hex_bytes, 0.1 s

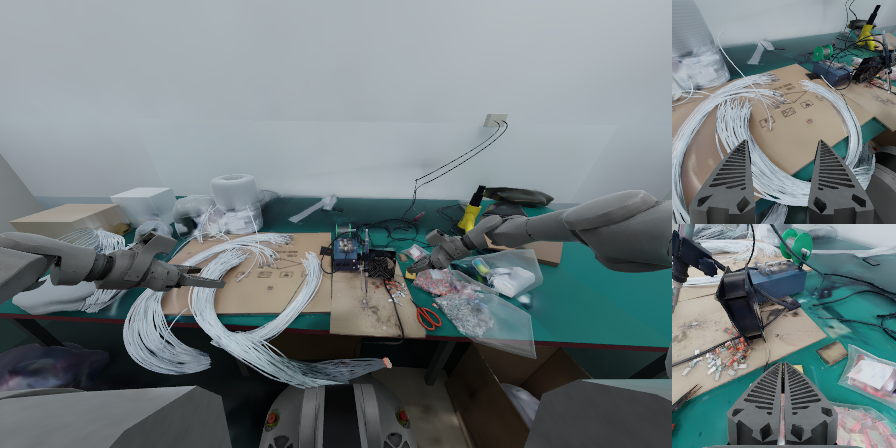R 329 555 626, -57 77 29, 46 0 89, 1. L -403 442 455, 35 71 62, 88 0 -48, 119. Base. Camera 586, 1 47 88, 100 -1 0

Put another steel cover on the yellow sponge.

7F37FB813800800800FFF80080080080080080001A800800800
